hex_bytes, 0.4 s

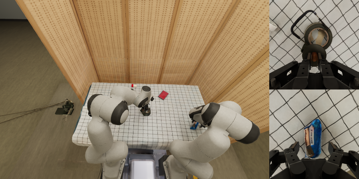R 611 1102 436, 0 100 0, 77 0 -63, 65. L 97 1040 568, 1 100 -1, 72 -1 -69, 14. Camera 1153, 0 79 62, 100 0 0

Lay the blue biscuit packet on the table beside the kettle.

7FF7FF90B8077FB80243B9848948CD800800800FF5
